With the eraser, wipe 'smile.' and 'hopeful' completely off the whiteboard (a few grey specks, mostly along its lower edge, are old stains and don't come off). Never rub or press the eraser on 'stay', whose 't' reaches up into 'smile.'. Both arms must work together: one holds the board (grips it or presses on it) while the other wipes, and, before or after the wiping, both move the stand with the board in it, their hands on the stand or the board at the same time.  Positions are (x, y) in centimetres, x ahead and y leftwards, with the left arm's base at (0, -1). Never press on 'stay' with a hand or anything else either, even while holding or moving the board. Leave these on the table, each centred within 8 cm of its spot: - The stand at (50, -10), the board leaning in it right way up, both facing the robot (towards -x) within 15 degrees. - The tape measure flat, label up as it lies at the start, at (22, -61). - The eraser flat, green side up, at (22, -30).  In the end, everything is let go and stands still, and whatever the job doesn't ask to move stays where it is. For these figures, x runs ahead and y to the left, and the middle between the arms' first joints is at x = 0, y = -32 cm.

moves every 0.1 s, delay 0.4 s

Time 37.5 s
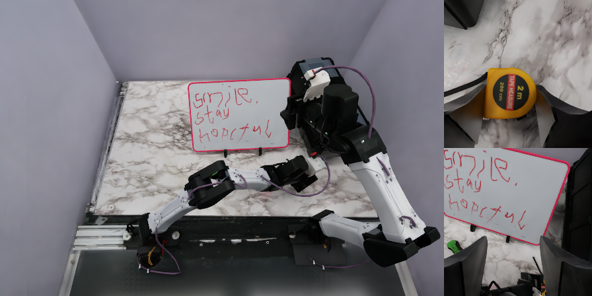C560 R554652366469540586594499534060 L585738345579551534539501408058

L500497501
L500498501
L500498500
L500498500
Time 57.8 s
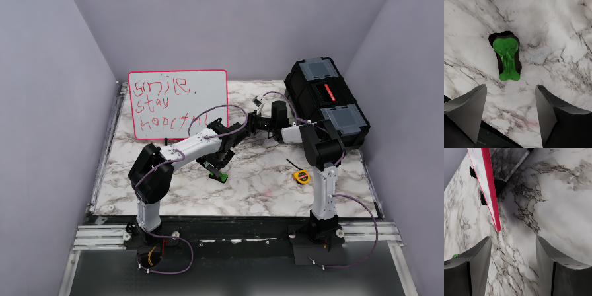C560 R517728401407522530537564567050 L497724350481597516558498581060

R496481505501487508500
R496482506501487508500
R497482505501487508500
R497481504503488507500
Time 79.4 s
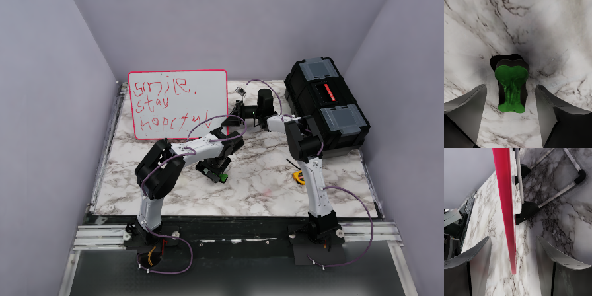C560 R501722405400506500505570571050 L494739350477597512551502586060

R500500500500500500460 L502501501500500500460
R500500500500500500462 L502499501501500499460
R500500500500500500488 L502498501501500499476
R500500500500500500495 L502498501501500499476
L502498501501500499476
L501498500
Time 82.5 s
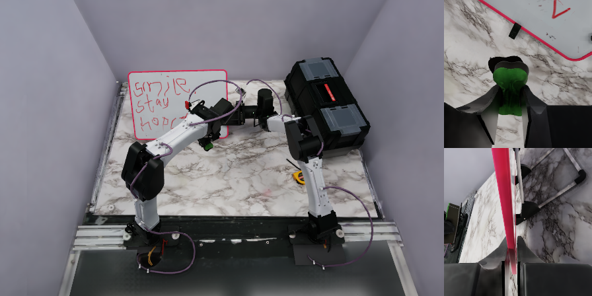C560 R501722405400506500505570571005 L483711377474583549587498549025

L495456548519517503490
L495454550520518503490
L497455546519517502490
L498453549519518502490
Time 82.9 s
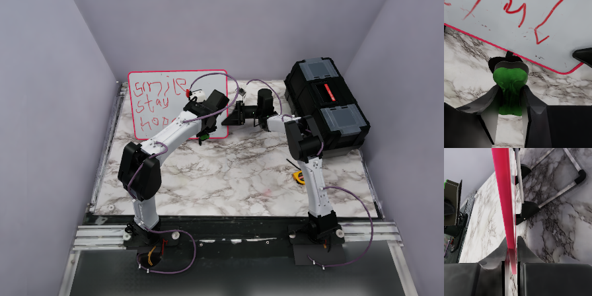C560 R501722405400506500505570571005 L480706386479577560594499535025

L500452551520520502490
L502454547519519501490
L503454548519519501490
L504457545518518501490
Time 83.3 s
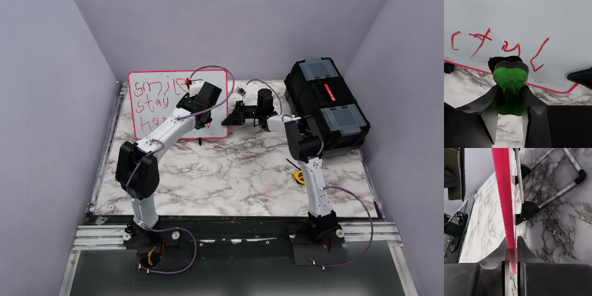C560 R501722405400506500505570571005 L477702396482571568597502524025

L505458544517518501490
L505464540516516501490
L507474537513513500490
L508481532511510500490
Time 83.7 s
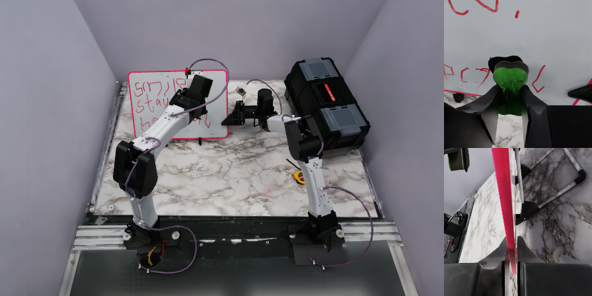C560 R501722405400506500505570571005 L474697405489563577599505511025

L509483530510509499490
L507482527510507498490
L506480526510506498490
L505478526511506497490
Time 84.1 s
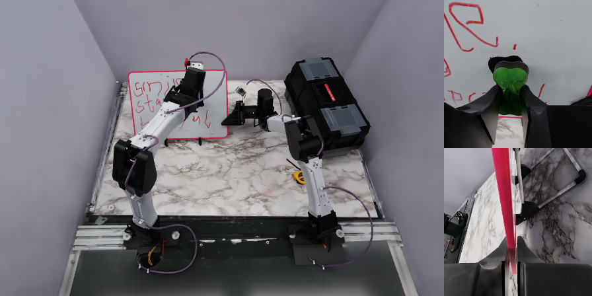C560 R501722405400506500505570571005 L473692414497556583600507499025

L506478527511506497490
L506479525510506497490
L505479522510505497490
L505478519509504497490
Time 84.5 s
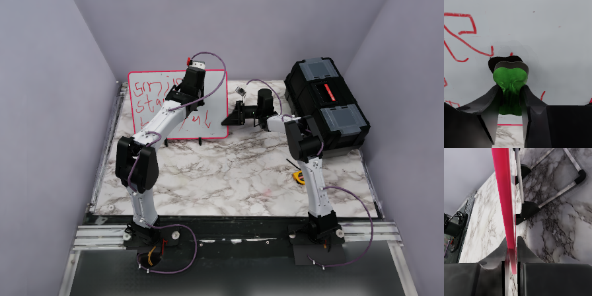C560 R501722405400506500505570571005 L473693417499556583600508495025

L505477517509504497490
L505477516509504497490
L505478516509504497490
L504480514508503497490
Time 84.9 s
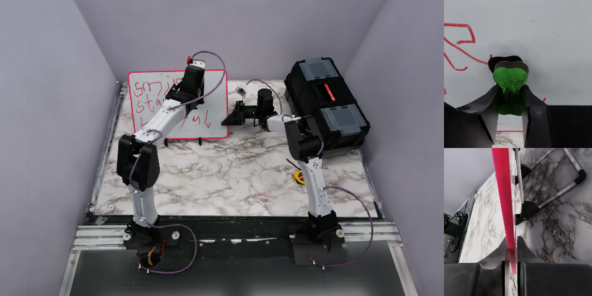C560 R501722405400506500505570571005 L473694420500555583599509494025

L504486511506502498490
L503492506504501499490
L502499502
L501502500
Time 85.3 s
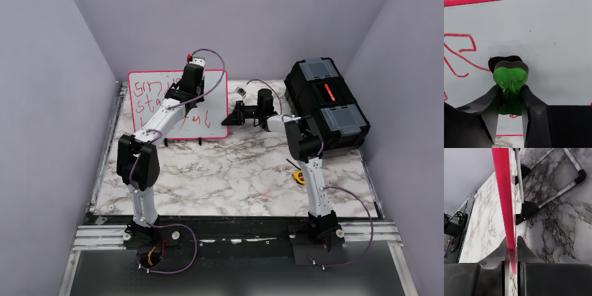C560 R501722405400506500505570571005 L474691422503552585599507492025

L500503498
L500504498
L500505498
L500504498
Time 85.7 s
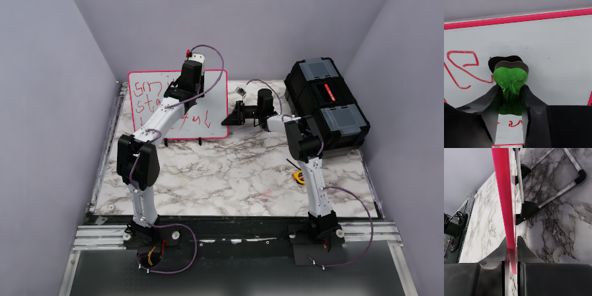C560 R501722405400506500505570571005 L475687425505547588599506491024

L500504498
L500504498
L500504498
L500504498
L499504498
L499504498
L498504498
L499504498
L499503499
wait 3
L498504507
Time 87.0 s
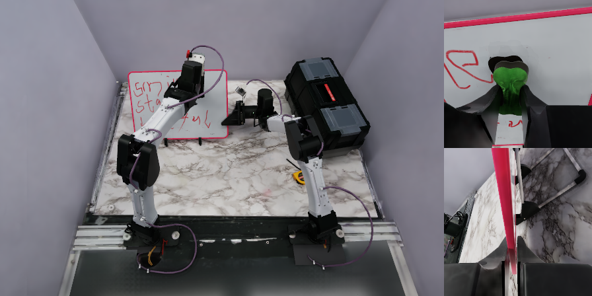C560 R501722405400506500505570571005 L475688424505547588599506491024

L498509515500498500490
L498511519
L499507520
L495494517504498499490
L492485514506498498490
L482484515506498498490
L473484515505499498490
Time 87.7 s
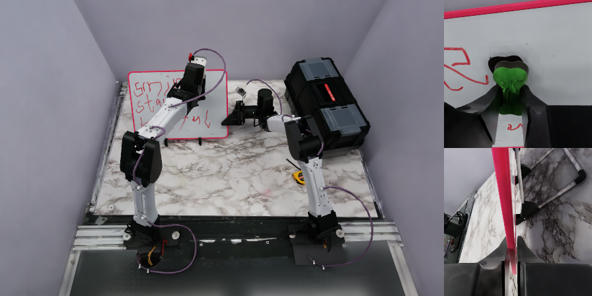C560 R501722405400506500505570571005 L475695426503551586599508491024

L463483516505499498490
L453482516505498499490
L443481517506497501490
L437481518506496502490
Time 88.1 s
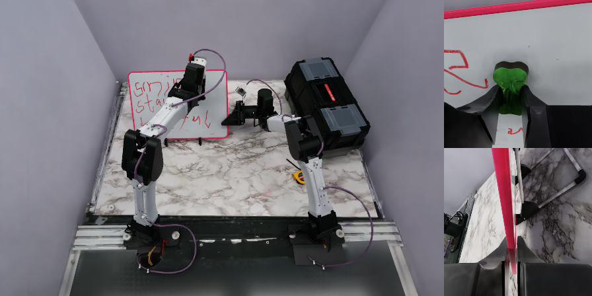C560 R501722405400506501505570571005 L475696428503551586599508492024

L438483516505497503490
L442486515504498503490
L445488513504498503490
L444488512504498503490
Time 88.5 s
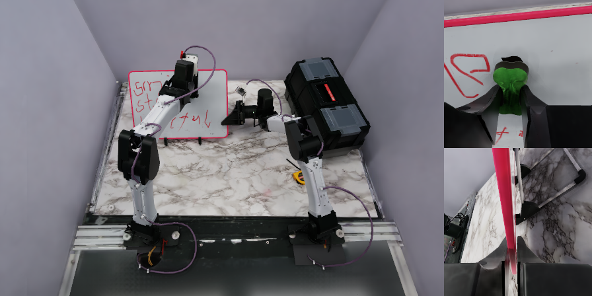C560 R501722405400506501505571570005 L467694430506551586599504490024

L443489511504498503490
R500501499 L441491510503498504490
R501501499 L442492508503498504490
L444493507502499504490
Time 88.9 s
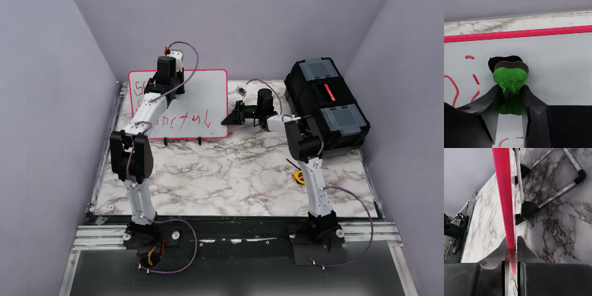C560 R501721405400506501505571570005 L454692433506550586600503491024

R500501499 L445495507502499504490
R500501498 L448496506502500504490
L450498506501500503490
L455500506501502503490
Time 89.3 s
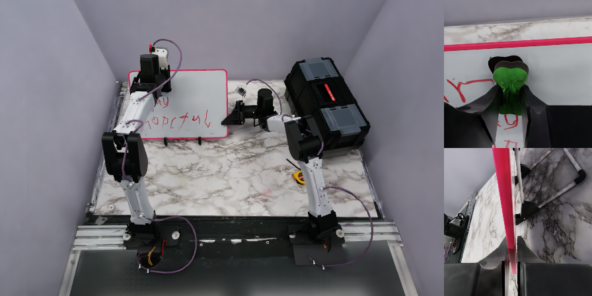C560 R501721405400506501505571570005 L443690435506549587600502492024

L456501506501502502490
L457503504501503502490
L462503504500502502490
L467503504500502502490
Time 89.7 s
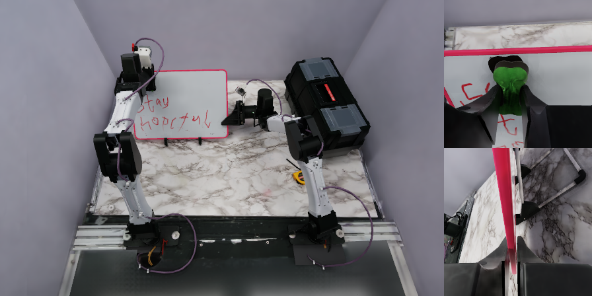C560 R501722405400506501505570571005 L425689435502548588600504496024

L479502504500503502490
L488503503500503502490
L493491496500502502490
L495478490
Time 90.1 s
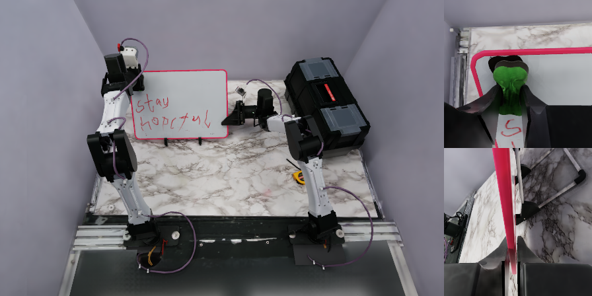C560 R501722405400506501505570571005 L414689436502547588600504496024

L496472478
L497466468
L500476460502502501490
L503487457504503501490
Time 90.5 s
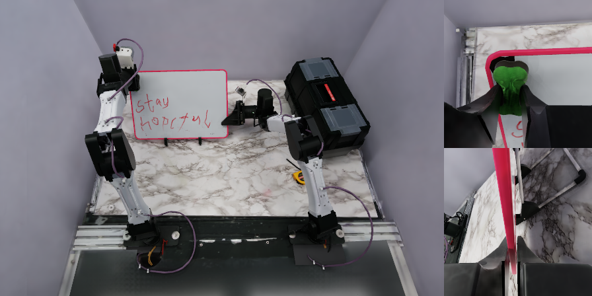C560 R501722405400506501505570571005 L410690436502548588600505495024

L505499459505503501490
L504496475508504501490
L503496481509504502490
L502494482511504502490
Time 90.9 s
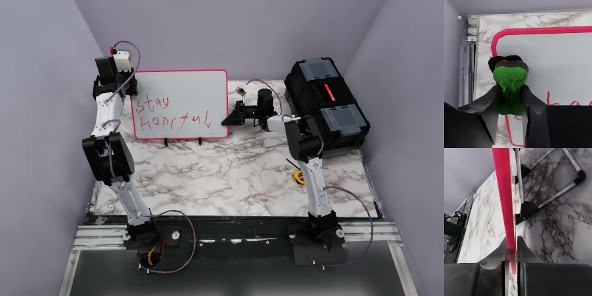C560 R501722405400506501505569572005 L409690428500552585600505497024

L503498475511504502490
L503489482512504502490
L502489485512504503490
L502492488512504503490
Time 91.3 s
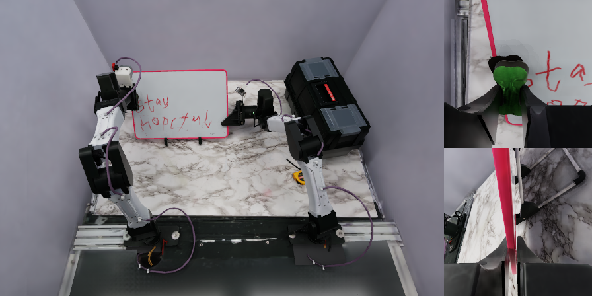C560 R501722405400506501505569572005 L409698417501556583600504497024

L502500485511504502490
L502497488510504502490
L501492496510504502490
L501489501510504502490
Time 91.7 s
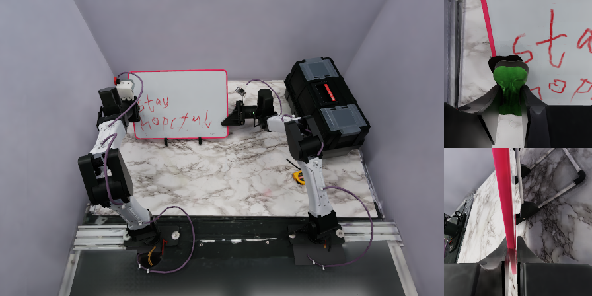C560 R501722405400506501505569572005 L410706407500555583600504497024

L501488503510504502490
L501490502509504502490
L500489502509504502490
L500488503508504502490
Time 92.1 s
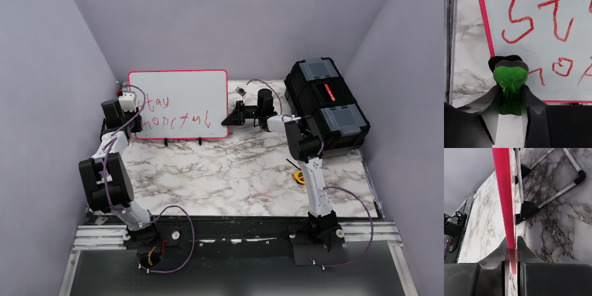C560 R501722405400506501505569572005 L410714401501556583600504497024

L500488503508503502490
L501488503507503502490
L501490502507503501490
L501489503507503501490
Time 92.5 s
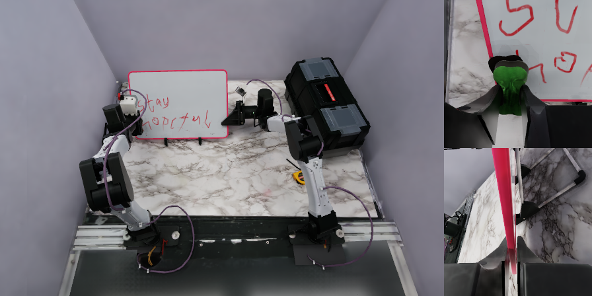C560 R501722405400506501505569572005 L410717400501555584600504496024

L501487504507503501490
L500485505507503501490
L500484505507503501490
L500484505506503501490
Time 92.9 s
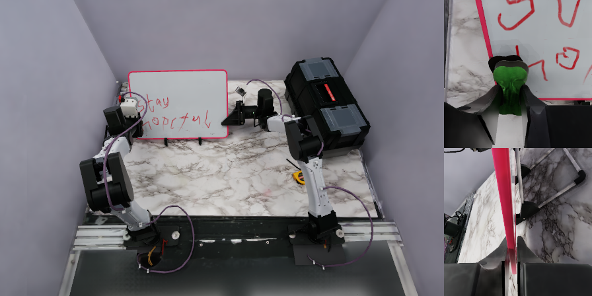C560 R501722405400506501505569572005 L410719399500555584600505496024

L501485504506503501490
L501485504506503501490
L501486504505503501490
L501487503504503501490
